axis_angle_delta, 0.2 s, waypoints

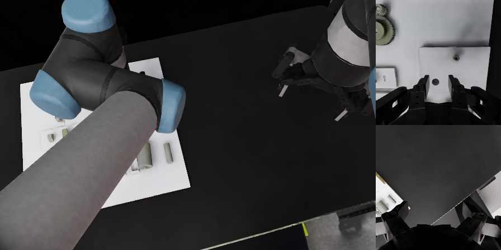R 334 -251 306, 1 1 -100, -67 -74 -2, 85. L 542 56 93, 1 0 -100, -3 -100 0, 31. Camera 149 4 760, 40 -11 -91, -26 -96 0

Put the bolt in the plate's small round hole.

left position: 2.9 -3.7 -2.6; rotation: 0.50 0.37 -0.78 0.1; gripper: 3.1
